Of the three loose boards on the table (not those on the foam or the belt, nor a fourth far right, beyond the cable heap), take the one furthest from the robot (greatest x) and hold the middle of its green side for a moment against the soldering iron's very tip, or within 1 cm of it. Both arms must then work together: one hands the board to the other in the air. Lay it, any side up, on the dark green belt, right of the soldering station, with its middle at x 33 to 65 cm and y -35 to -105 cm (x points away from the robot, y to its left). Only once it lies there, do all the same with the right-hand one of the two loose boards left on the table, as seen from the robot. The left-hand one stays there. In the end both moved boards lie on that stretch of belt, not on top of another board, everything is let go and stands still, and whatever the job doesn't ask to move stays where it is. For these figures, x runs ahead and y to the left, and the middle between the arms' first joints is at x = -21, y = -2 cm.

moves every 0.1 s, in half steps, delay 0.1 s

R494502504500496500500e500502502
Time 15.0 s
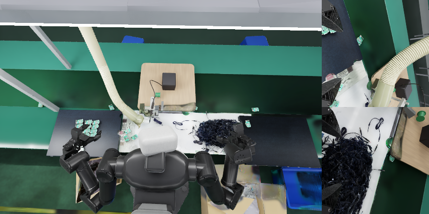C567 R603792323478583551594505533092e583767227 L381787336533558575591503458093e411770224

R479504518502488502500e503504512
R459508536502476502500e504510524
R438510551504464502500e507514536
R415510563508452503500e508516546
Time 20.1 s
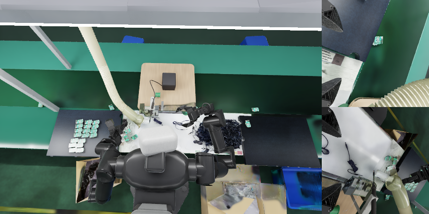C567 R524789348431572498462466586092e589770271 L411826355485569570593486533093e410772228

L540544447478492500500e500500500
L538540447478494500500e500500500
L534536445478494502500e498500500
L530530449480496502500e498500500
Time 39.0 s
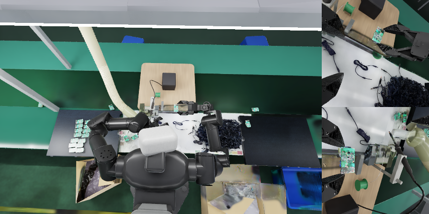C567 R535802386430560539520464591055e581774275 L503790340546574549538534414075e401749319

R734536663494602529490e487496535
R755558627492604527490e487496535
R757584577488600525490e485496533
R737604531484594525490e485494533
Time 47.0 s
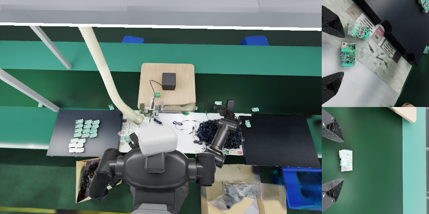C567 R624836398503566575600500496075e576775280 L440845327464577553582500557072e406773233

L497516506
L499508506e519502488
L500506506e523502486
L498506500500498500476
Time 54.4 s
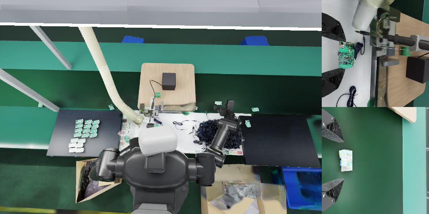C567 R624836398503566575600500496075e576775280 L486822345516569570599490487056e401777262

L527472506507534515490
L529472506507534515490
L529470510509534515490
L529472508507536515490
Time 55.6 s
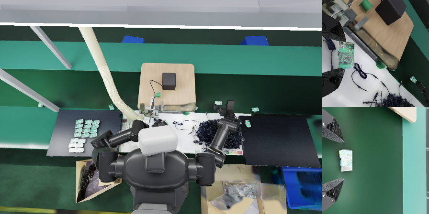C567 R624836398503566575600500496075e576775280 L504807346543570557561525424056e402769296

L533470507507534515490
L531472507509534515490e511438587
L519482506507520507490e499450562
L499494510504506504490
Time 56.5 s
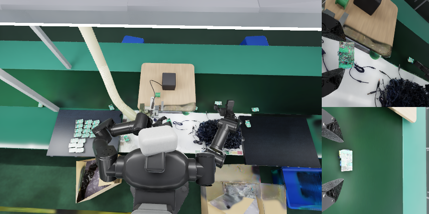C567 R623835399502565576600499498075e578774280 L510802347549572550538534414056e405760311

R414338581530444477500e542482495
R344288585537416467500e558472493
R265288543535392461500e569462490
R204332468525376458500e575454488
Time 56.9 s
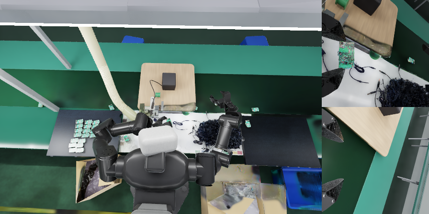C567 R600801412475550583589479540075e585771279 L510802347549572550538534414056e405760311

R312422455512424473500e545472490
R311468403504420472500e543470488
R270490318497390462500e557456483
R336490363500422474500e539468491
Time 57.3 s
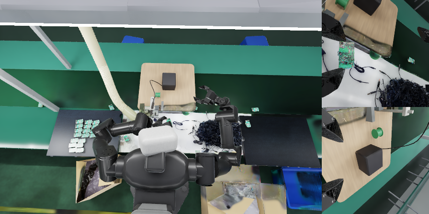C567 R546783391432557547525457587075e597763276 L509802347549572550538534414056e405760311

R383522345494430478500e535468489
R389534294488416473500e541460487
R408534289488418475500e537462487
R457526365491450485500e521476492
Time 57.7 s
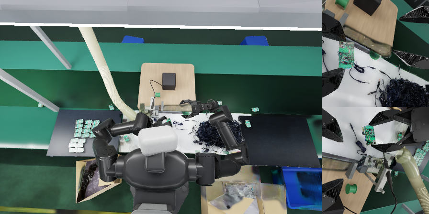C567 R527787360428568511477462590075e604756274 L509802347549572550538534414056e405760311

R485512445495480492500e510490497
R497502488
hold
hold
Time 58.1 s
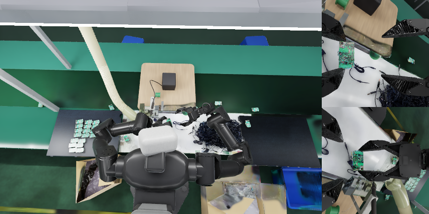C567 R524789348431572498462466586075e606754274 L509802347549572550538534414056e405760311

hold
R478526500e488514501
R430572500e463542509
R411584493e453550510
R445546490e472528504
R486510499
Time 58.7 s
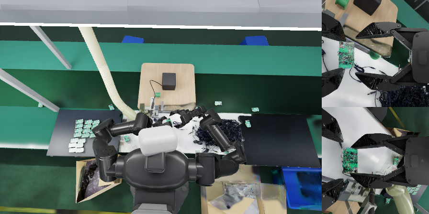C567 R513801348431572498461466586075e600760275 L510802347549572550538534414056e405760311

R500498504
hold
hold
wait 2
R500500500500500502468
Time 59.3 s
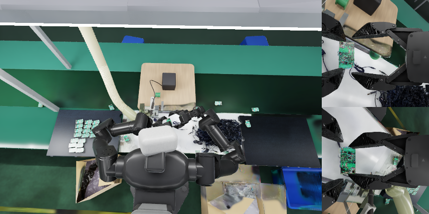C567 R512801348431572498462466586075e600761275 L510802347549572550538534414056e405760311

R500500500500500502468
R500502500500502500475
R500502500500500500489
R500500500500500500489
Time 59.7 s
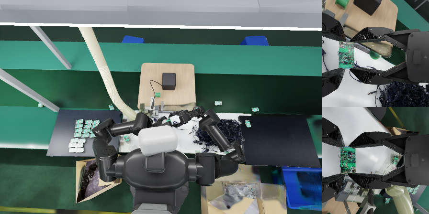C567 R512801348431572498462466586056e600761275 L509802347549572550538534414056e405760311

R500500500500500500489
hold
hold
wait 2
L500500500500500500516
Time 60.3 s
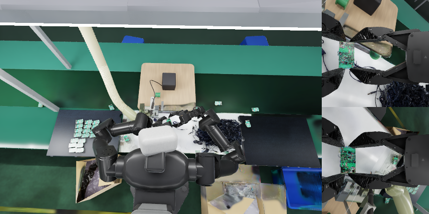C567 R512801348431572498462466586056e600761275 L509802347549572550538534414056e405760311

L498498498500500500516
L493490493500500500519e487480513
L487484487500500500511e481472516
L474472480500502502506
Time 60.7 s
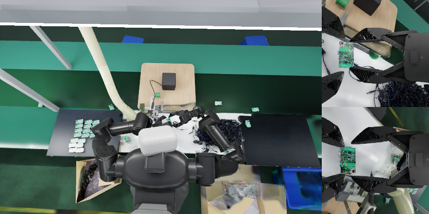C567 R512801348431572498462466586056e600761275 L509800346549571550539534414072e404758312

L467462469
L468456473
L472462478e473464512
L483480489e481470512
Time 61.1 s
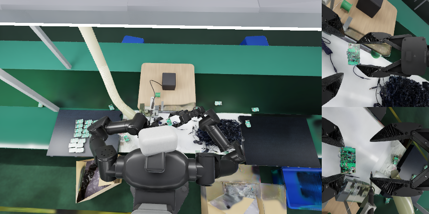C567 R512801348431572498462466586056e600761275 L503791340549572549538533414075e400754314

L490496497
L496504496
L498504496
L498504498
L498504498
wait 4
R506500524500508502490e496502502
R523496586501532508490e489510507
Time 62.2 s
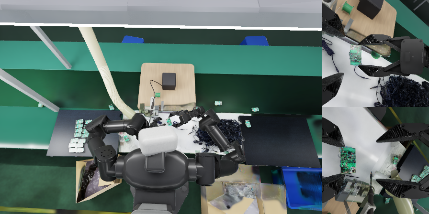C567 R512801348430572499463465586056e599761275 L502791340549572550538534414076e398751315

R560494670501566516490e475518514
R613498727500594522490e464526521
R675514746494612525490e454530526
R731542726488624527490e448530530
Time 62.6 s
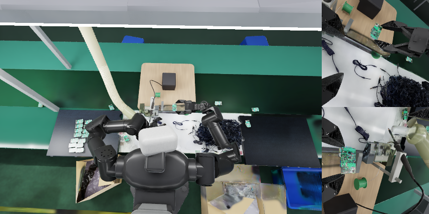C567 R528801384431563535514464592056e594765278 L502791340549572550538534414076e398751315

R767584673482628528490e444528529
R767632594472620526490e442526527
R728664517464606523490e446522527
R674668464461590519490e452518522
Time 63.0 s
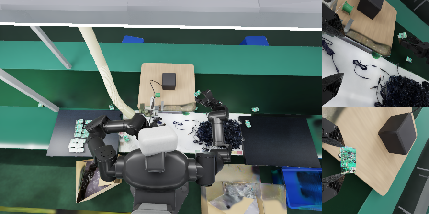C567 R585826413475565572590488542055e583771283 L502791340549572550538534414076e398751315

R607642439465564517490e463512515
R552590452479536512490e477506510
R519534482492514505490e490502505
R504508498
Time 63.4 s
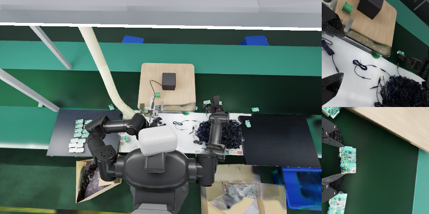C567 R599846404490575565599500515055e577773286 L502791340549572550538534414076e398751315

hold
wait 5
R502510500
R500522500
R500518498498500500514
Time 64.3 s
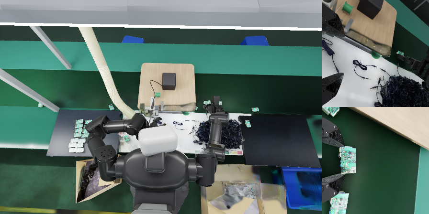C567 R599848404491575565599500514055e576773286 L502791340549572550538534414076e398751315

R498508498498500500513
R500504498500500500511
R500502498500500500505
hold
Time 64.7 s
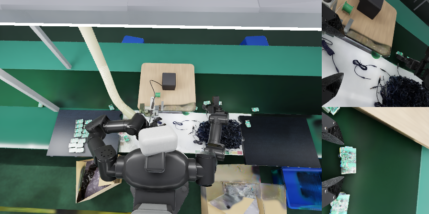C567 R599849404491575565599500514067e576772287 L502791340549572550538534414076e398751315

R500504496
hold
hold
R500490496500500500508
R500480494500500500508
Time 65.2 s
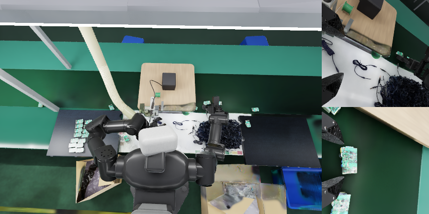C567 R599849404491576565599500513069e576773286 L502791340549572550538534414076e398751315

R503442482502500500506
R507412467
R506434479
R504474496
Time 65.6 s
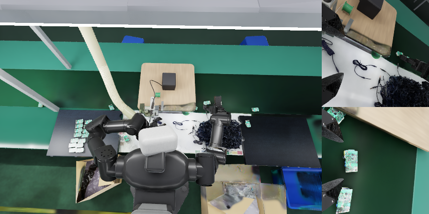C567 R600838399491575565599500513075e578774281 L502791340549572550538534414076e398751315

hold
hold
hold
hold
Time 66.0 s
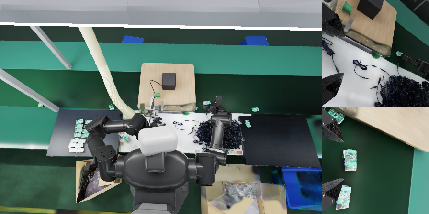C567 R600836399491575565599500513075e578774280 L502791340549572550538534414076e398751315

hold
hold
hold
hold
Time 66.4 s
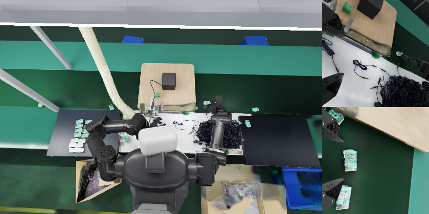C567 R600836399491575565599500513075e579774280 L502791340549572550538534414076e398751315

hold
hold
hold
hold
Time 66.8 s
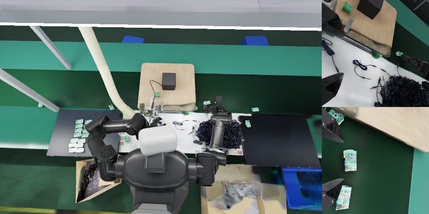C567 R600836399491575565599500513075e579774280 L502791340549572550538534414076e398751315

hold
hold
hold
hold
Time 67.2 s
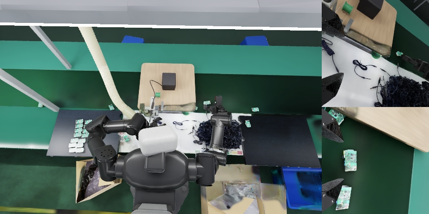C567 R600836399491575565599500513075e579774280 L502791340549572550538534414076e398751315

done
